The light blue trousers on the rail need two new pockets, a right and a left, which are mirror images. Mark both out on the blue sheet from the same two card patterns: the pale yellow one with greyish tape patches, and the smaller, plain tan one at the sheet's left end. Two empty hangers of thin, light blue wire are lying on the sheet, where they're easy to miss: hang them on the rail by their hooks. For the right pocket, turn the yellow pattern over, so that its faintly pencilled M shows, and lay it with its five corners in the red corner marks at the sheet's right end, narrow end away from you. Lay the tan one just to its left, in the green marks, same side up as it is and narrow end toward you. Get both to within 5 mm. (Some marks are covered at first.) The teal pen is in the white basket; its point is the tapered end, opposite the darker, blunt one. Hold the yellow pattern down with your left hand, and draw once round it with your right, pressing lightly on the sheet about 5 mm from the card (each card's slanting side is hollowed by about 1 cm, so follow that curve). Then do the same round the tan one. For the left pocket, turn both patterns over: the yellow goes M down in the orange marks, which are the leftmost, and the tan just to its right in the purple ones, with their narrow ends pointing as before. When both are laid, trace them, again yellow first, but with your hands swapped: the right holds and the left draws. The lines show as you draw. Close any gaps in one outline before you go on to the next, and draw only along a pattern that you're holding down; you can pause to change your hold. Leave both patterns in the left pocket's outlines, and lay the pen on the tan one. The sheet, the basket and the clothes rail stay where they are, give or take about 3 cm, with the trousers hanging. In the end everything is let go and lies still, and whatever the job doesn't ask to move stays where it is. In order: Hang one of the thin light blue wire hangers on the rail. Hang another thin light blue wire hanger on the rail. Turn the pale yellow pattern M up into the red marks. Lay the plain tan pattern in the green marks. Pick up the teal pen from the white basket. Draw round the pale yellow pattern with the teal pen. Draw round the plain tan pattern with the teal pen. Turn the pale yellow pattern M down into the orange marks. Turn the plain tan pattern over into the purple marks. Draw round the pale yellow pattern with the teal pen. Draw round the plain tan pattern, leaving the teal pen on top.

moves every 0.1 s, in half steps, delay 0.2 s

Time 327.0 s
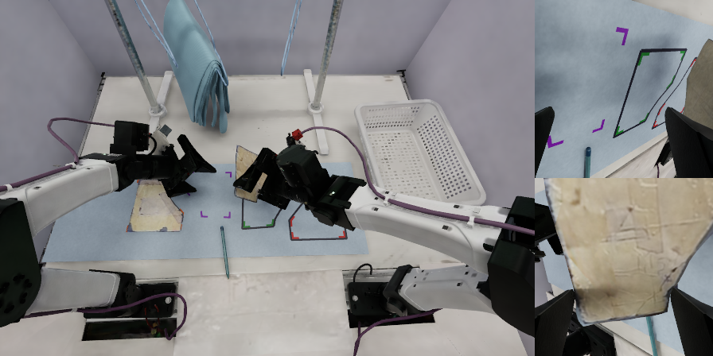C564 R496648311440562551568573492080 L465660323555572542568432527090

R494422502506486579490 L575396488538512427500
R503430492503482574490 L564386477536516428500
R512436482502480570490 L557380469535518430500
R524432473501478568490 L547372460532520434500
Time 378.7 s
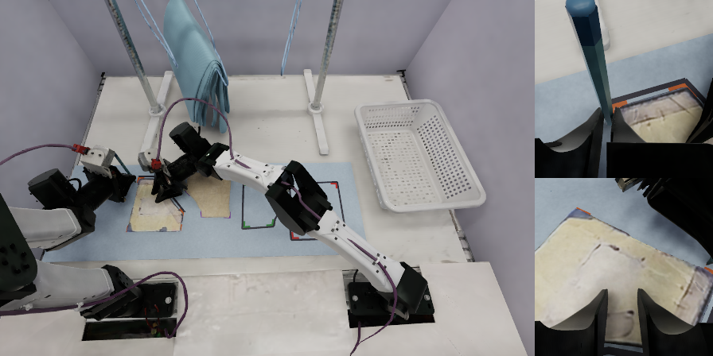C564 R427671313418525449447500585024 L413666328527541587596498471007

R502504499 L508556406461488498494
R502504499 L511556408461488498494
R502504499 L513556407460488497494
R502504499 L513556407460488497494
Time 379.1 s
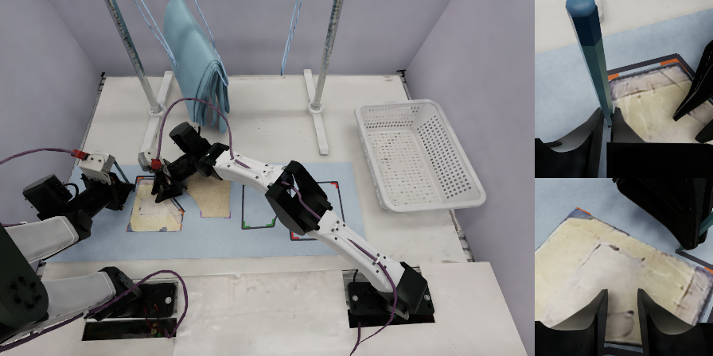C564 R427671313418525449447500585024 L413667321524547585597498474007

R502504499 L512556405460488497494
R502504499 L512554405460488497494
R502504499 L513552407462488498494
L514552406462488498494
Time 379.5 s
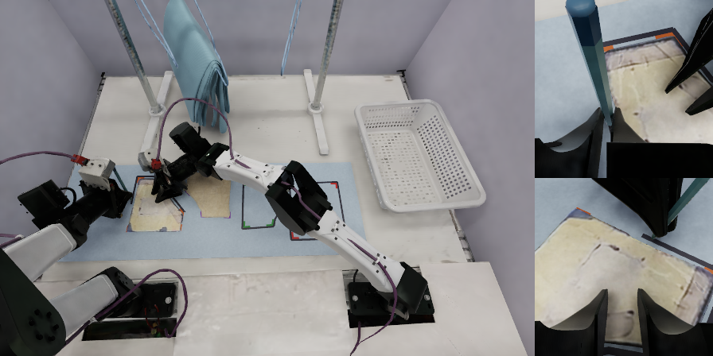C564 R427671313418525449447500585024 L413667315521554582597498477007

R501504497 L515550408464488497494
R502504499 L514548411464488497494
R501504497 L513548413464488497494
R502506499 L514544415466488496494
